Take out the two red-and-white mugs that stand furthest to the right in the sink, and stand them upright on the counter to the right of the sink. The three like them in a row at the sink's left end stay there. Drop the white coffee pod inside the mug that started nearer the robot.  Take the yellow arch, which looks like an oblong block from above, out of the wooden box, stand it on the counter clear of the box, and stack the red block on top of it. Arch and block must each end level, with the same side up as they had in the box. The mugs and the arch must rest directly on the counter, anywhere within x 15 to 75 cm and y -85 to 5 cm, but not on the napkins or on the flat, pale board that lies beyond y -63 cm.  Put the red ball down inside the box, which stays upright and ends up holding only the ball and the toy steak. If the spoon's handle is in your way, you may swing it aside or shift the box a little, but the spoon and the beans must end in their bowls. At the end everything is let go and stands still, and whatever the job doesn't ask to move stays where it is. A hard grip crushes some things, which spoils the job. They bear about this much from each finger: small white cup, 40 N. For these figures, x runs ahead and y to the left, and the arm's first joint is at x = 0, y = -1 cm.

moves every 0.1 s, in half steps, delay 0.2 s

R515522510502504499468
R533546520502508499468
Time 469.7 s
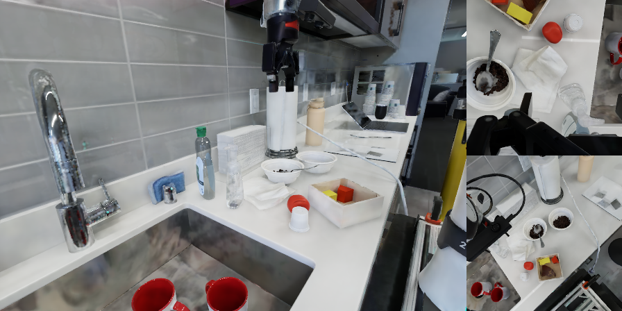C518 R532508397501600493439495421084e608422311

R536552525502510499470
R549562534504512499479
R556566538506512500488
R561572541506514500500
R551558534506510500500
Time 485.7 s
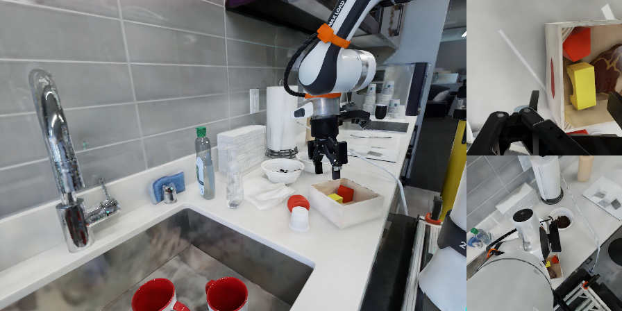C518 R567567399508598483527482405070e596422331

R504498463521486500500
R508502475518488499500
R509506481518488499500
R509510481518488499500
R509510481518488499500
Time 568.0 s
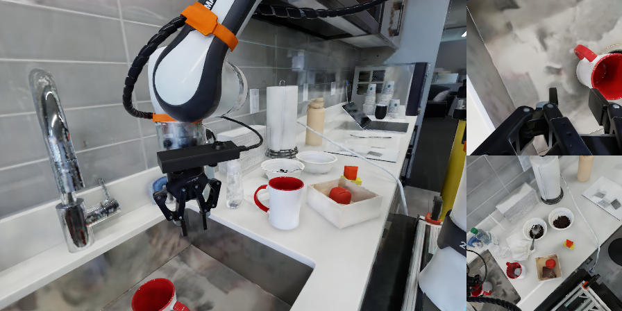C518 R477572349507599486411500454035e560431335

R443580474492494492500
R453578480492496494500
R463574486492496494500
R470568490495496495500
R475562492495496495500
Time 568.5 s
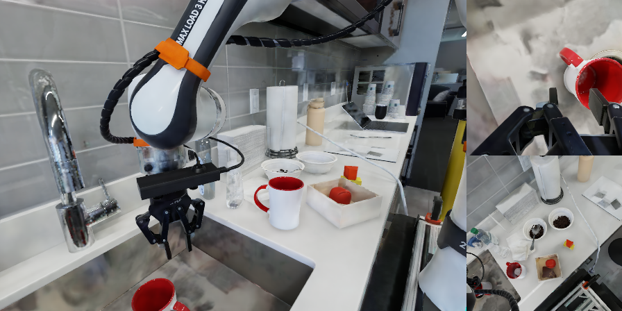C518 R469582345510598482413500451035e550439340

R479556493495496497500
R481550493
R482546495
R484544494
R484544494
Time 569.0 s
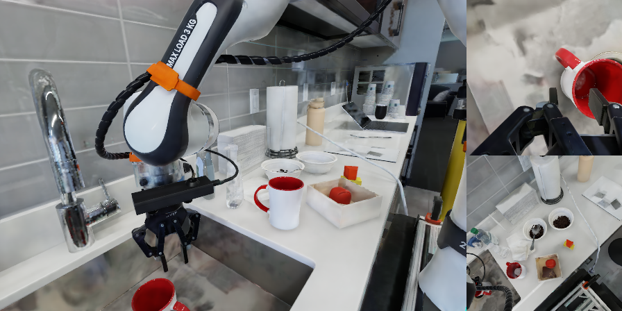C518 R467589344511597480413500450035e545444343

R484544496498494499500
R486540496
R489534497
R489530499
R491528498
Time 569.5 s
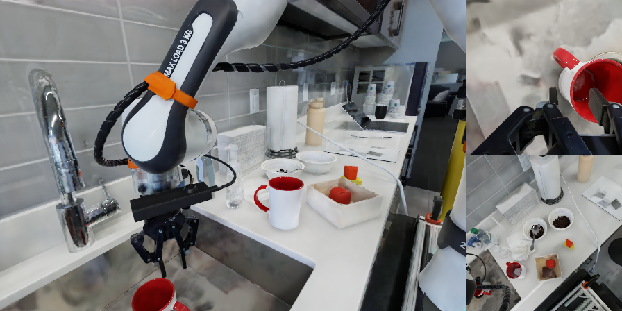C518 R466591344512597480413500450035e543446344

R491526498
R493526498
R494524500
R494520500
R496510501
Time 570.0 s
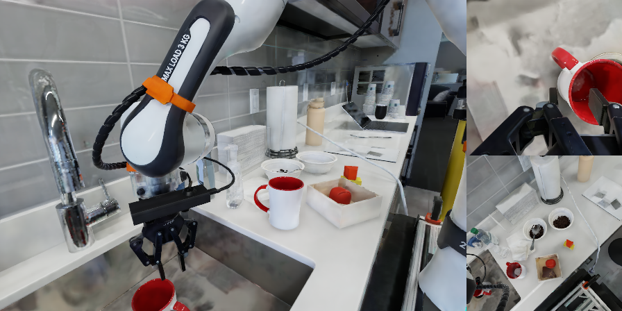C518 R465593343512597479414500449035e542447344

hold
R500496500
R500494500
R502494499
R503494497
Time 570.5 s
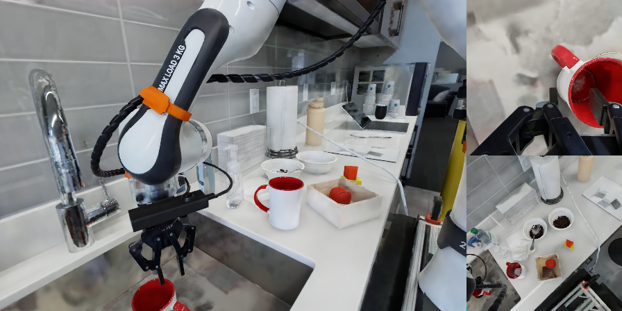C518 R465596344513597479415500448035e540449344

R503494497
R503494497
R503494497
R504494499
R504494499
R506496498
R506496498
R508498498
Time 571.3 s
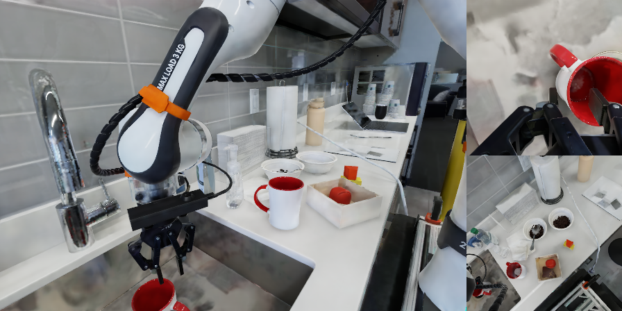C518 R464595344512597479414500448035e540449344

R508500498
R506500498
R504500499
hold
hold
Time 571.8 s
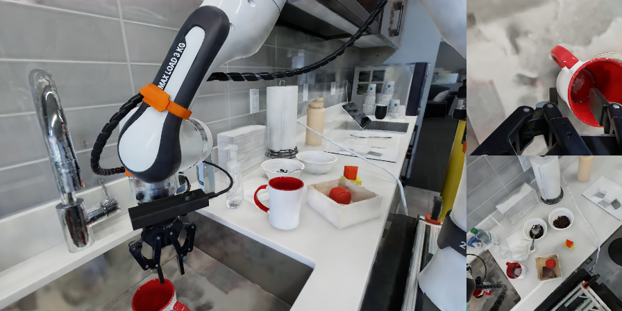C518 R465595344512597479415500448035e540449344

hold
R498512499
R496524495
R496538495
R495548497
R492552500
R490552503
R487546504
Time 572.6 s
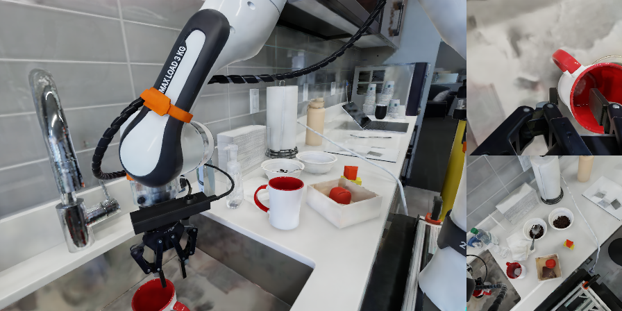C518 R466597343513597479415500448035e540449344

R485542504
R483540505
R481538505
R481538505
R479532508
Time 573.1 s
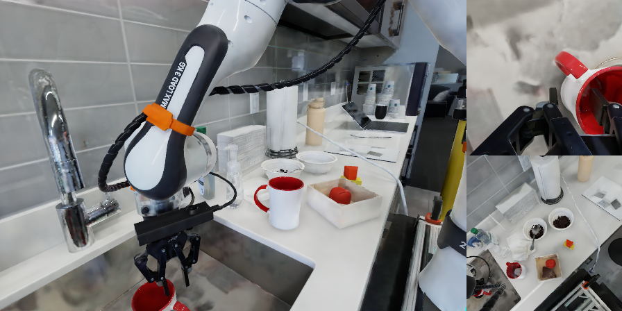C518 R467602342513597479414500448035e538452345

R479528508
R479524508
R479522508
R479520506
R479520506
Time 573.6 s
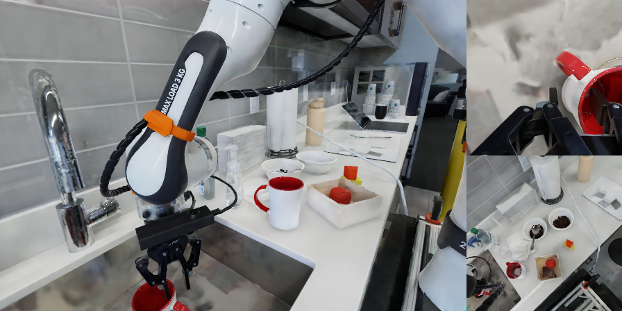C518 R467604342513597478414500448035e537453345

R481520505
R487516506
R493510504
R499502502
hold
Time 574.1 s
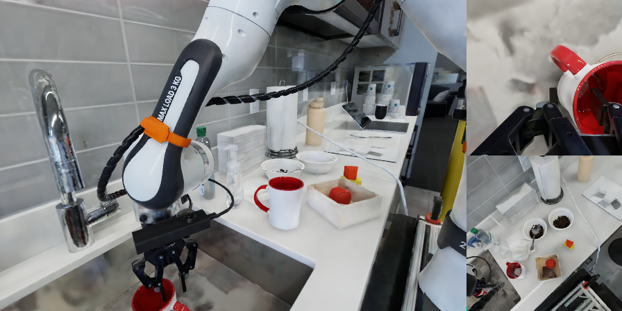C518 R465607343512597479414500448035e535456346

R502494501
R502494499
R504494499
R504494499
R504494499
R504494499
R504494499
R504494499
R504496499
R506496498
R506498498
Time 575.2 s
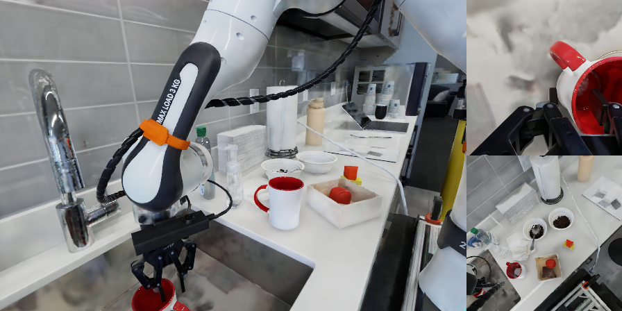C518 R464607343512597479415499448035e534456346

R508498498
R506498498
R506498498
hold
hold
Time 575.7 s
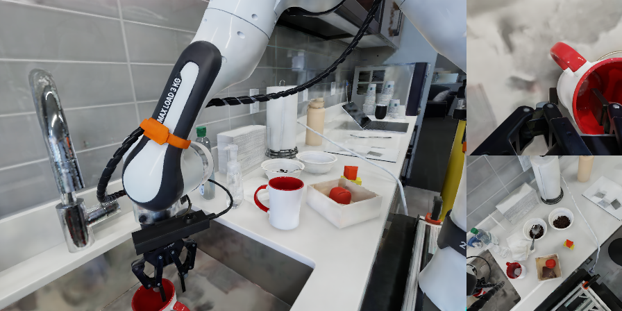C518 R464607343512597479415500448035e535456346

hold
hold
hold
R498502501500500500465
R498502501500500500465
R498502501500500500467
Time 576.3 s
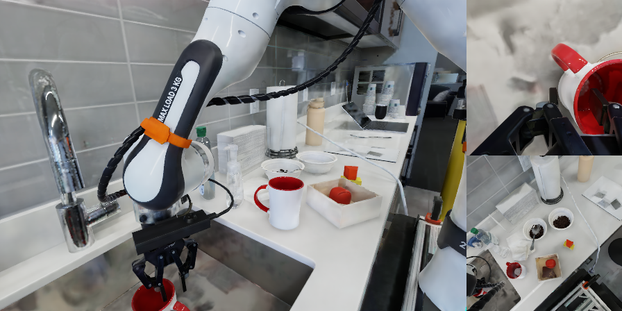C518 R465606343512597479415500448034e535456346

R498502501500500500476
R498502501500500500484
R498502501500500500492
R498502501500500500492
R498502501500500500492
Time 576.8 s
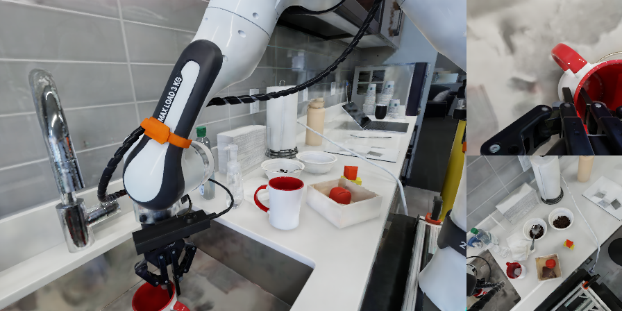C518 R465606343512597479415500448008e536455345

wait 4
R498478501
R498454501
R502418493
R505384488500498500492
R536358471500492500492
R567346458498486501492
R568380462498488501492
R598388471498486501492
R617396482496482501492
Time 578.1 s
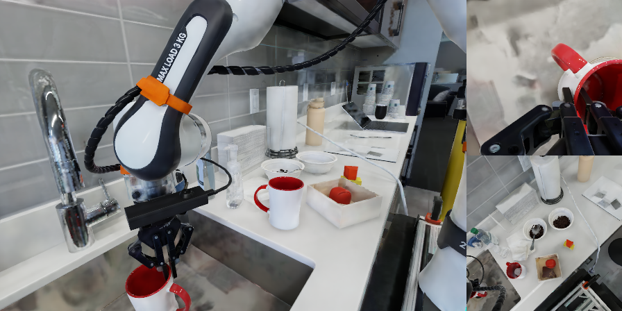C518 R466590340513597481416501445008e543445341

R624406492496480501492
R622410499496482501492
R615416501497482503492
R589432500497486503492
R585438501495486505492
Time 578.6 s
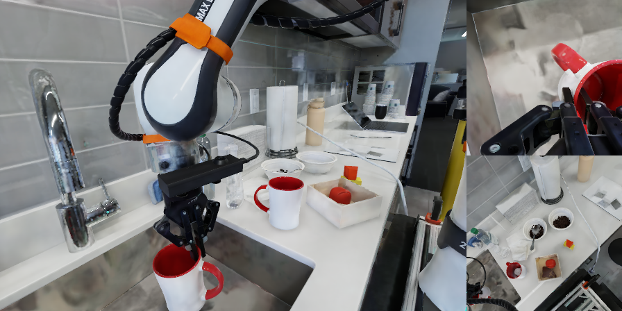C518 R483576338516597483422502438008e558432334

R586440503495486505492
R591438508495484505492
R577444508497486505492
R580444511497486505492
R582446512497486505492
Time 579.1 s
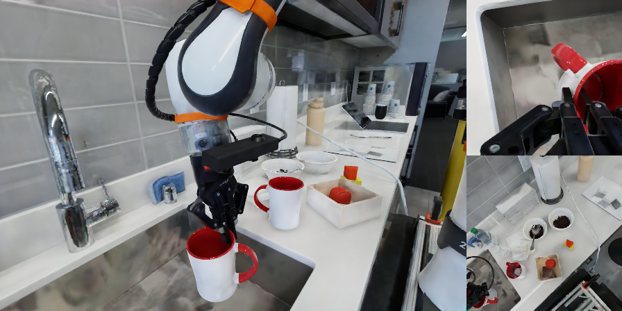C518 R498568340518597484427502432008e572425327

R592444516497484505492
R577450516497488505492
R578450518495488505492
R581452521496486507492
R588452523496484507492
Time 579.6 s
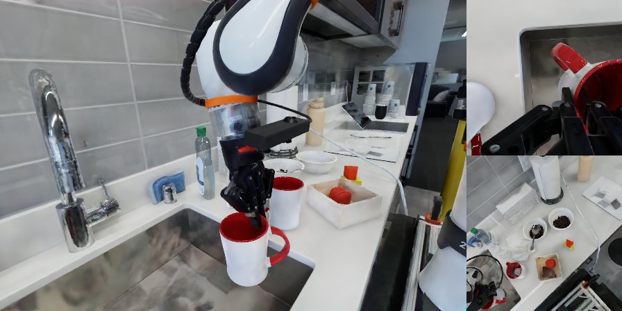C518 R513562343520597485432503427008e585422319

R572458519496486507492
R575458523498486507492
R578460528498486507492
R586460534498484507492
R574466533500486506492
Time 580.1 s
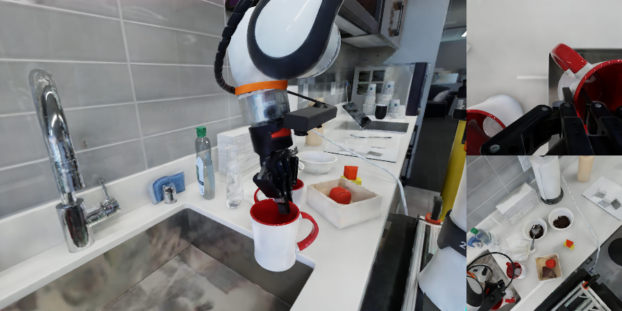C518 R526558346520597485437502423008e598421312

R575470537500484506492
R576472541499484504492
R584474547499482504492
R570478541497484505492
R562488549498484507492
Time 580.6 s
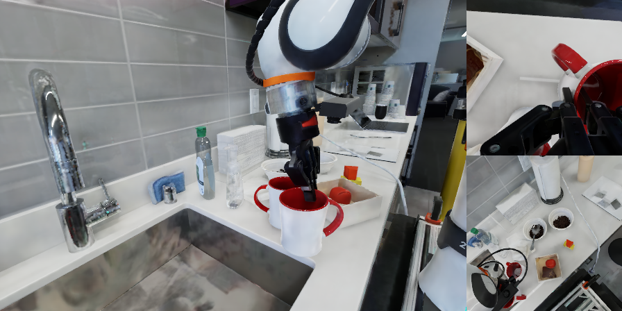C518 R541555353522597486442501419008e608423306

R554496553498484507492
R549502555499486504492
R537504550500488506492
R518512543500488506492
R504518536500490506492
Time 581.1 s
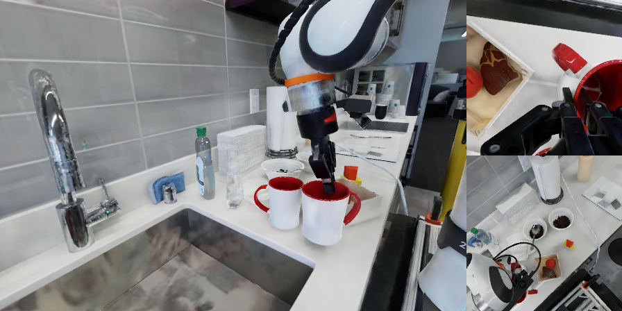C518 R553555360523596487447501415008e612424303

R496522530500490506492
R494524529500492506492
R493522527500492506492
R495518526499494504492
R494516524499494504492
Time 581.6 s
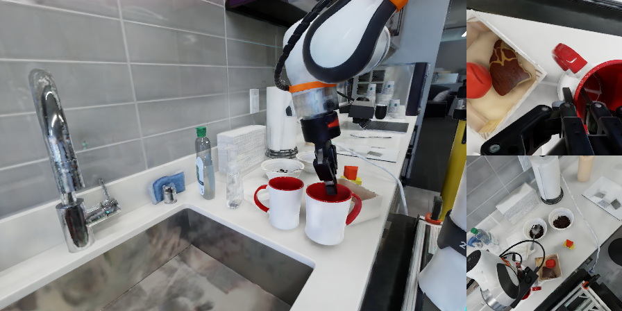C518 R555559364523597488450501413008e609423305

R494516522499494504492
R493516521500494506492
R493510519500496506492
R495504518500496506492
R494502516500496506492
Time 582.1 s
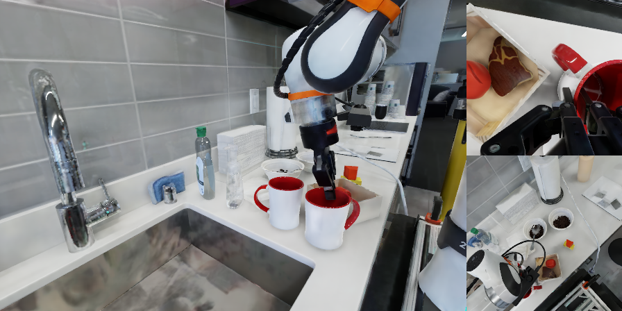C518 R555562365523596487451500413008e606422308

R494502516500496506492
R494502516500496506492
R494502516502496506492
R496502514
R496502509
R497502505
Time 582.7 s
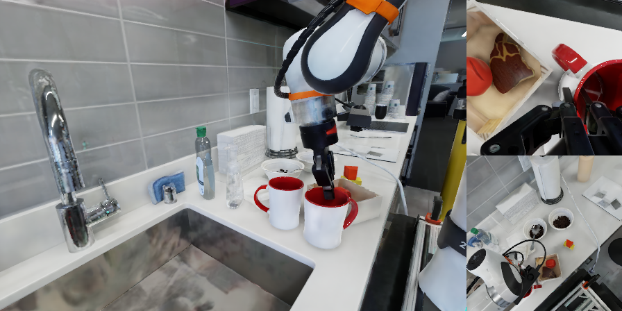C518 R555562366522597488452500412008e605422309

hold
hold
hold
R498500501500500500540
R498500501500500500540
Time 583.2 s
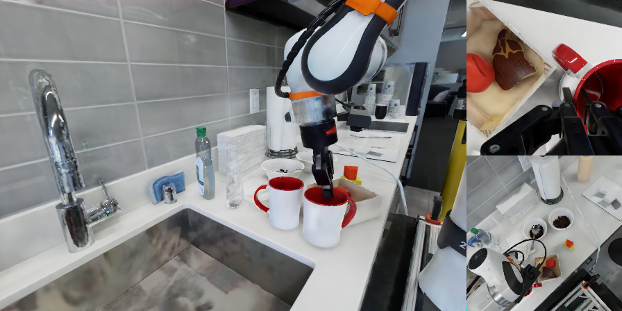C518 R554563367521597488452500412008e605422309

R498500499498500501540
R501500498498500499533
R501500498498500499525
R499498498498500499516
R499498498498500499509
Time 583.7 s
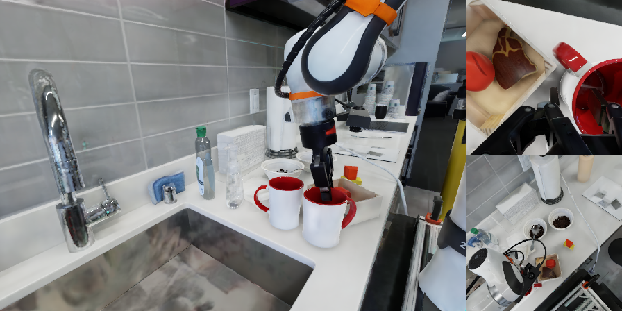C518 R554563367520597489453500412038e605422309

hold
hold
R501496498
R501498498
R501498498
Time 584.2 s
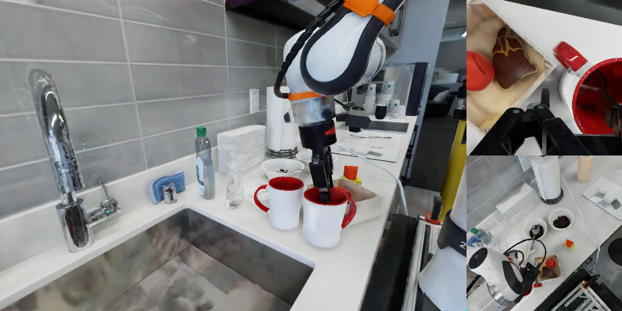C518 R554563367520597488453499412050e604422310

R501498498
hold
R501470498
R499442498
R493410506
R485386514
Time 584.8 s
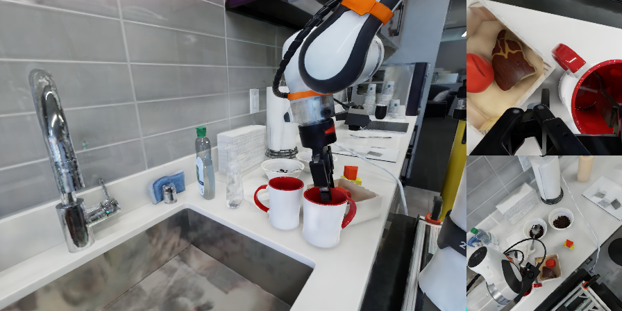C518 R554562367522597487452499412050e605422309

R481372520505500505500
R477368523505500505500
R483406515505500505500
R491446505
R498480499
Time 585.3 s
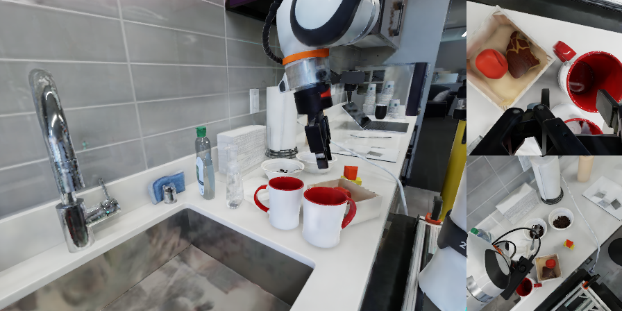C518 R552542371522597487452499412050e612424302

R500498494
R500502494
R501502496
R501502496
R501502496
R501502496
R501500496
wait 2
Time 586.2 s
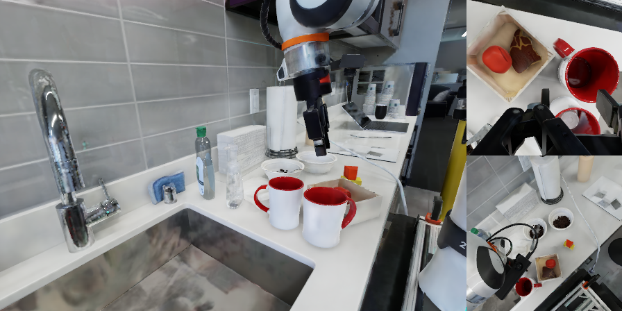C518 R551538371521597488452499412050e614425300

hold
hold
hold
hold
hold
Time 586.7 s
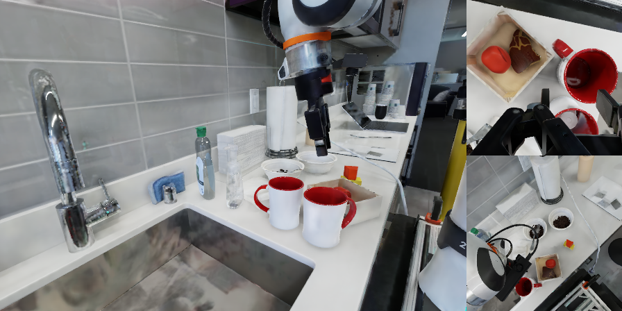C518 R551537371520597488453499412050e615426299

hold
hold
hold
hold
hold
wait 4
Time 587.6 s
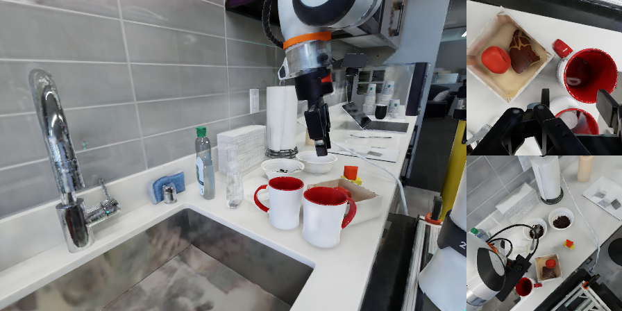C518 R551537371520597488452499412050e615426299

hold
hold
hold
hold
hold
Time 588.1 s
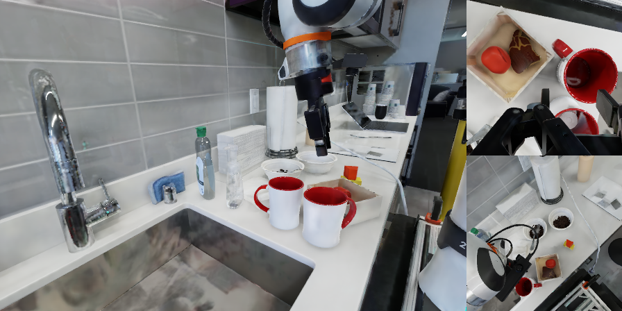C518 R551537371520597488452499412050e615426299

done
